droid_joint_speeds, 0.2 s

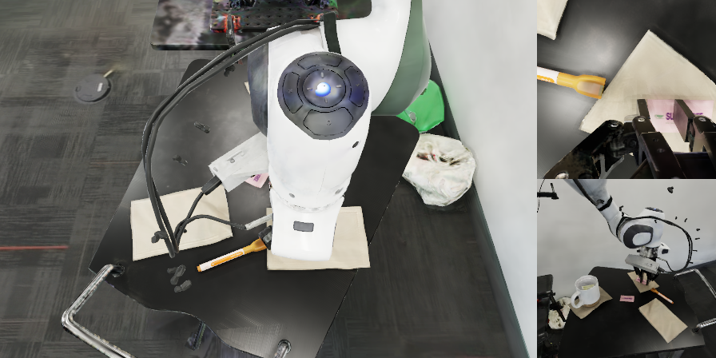R joints -4 43 6 -101 -5 144 -33, 653 18 16, -1 1 -100, -59 80 1, 30. Camera 831 -27 557, -46 0 -89, 1 100 -1

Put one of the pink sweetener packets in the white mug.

[0.00, -0.01, 0.00, 0.00, 0.00, 0.00, 0.00, 0.66]
